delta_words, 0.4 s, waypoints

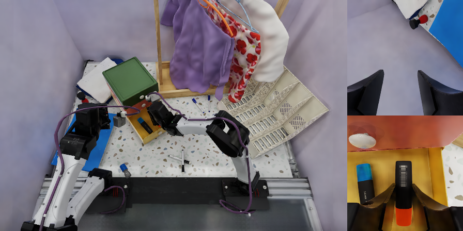R -93 911 517, -41 54 73, 86 -2 50, 27. L -341 707 417, -20 54 82, -2 83 -55, 55. Camera 968, 0 87 49, 100 0 0

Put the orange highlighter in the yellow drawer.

R left 8 down 3 away 3 tipaway 1 ccw 1 tipleft 2 open 11 L right 0 tipaway 0 open 1
